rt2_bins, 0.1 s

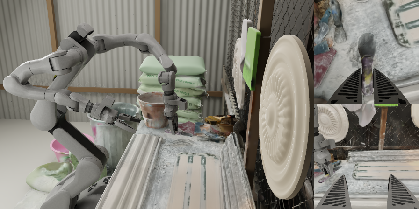R 343 -258 217, 94 -1 -35, -1 -100 -1, 118. L 527 -16 86, 14 7 -99, -32 -94 -11, 32. Camera 608 -1699 865, -10 93 -34, 99 11 0

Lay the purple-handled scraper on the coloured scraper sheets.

0 128 128 128 128 128 128 4 128 128 128 128 128 128 255
